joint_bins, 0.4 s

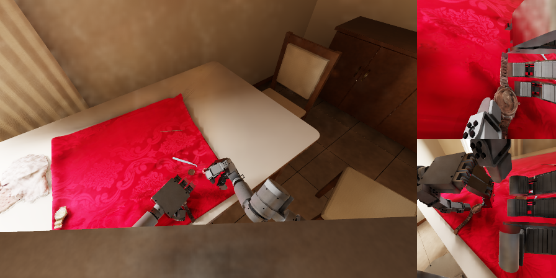R joints -105 112 -142 90 115 55 111, 389 10 102, -10 94 -32, -52 22 82, 7, tips -61 -82 123, -59 -93 117, -35 -108 116, -6 -90 64. L joints -55 -115 -99 84 -98 -53 -16, 335 126 21, 7 14 -99, 97 -24 3, 30, tips -56 87 124, -62 130 122, -32 136 121, -11 105 32. Torso joints 112. Base. Camera 55 3 769, 62 -1 -78, -3 -100 -2

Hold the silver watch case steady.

128 128 128 128 128 128 128 19 128 128 128 128 128 128 128 128 128 128 128 128 122 138 120 110 97 96 138 56 128 128 128 128 129 128 128 128 128 128 128 128 128 128 128 128
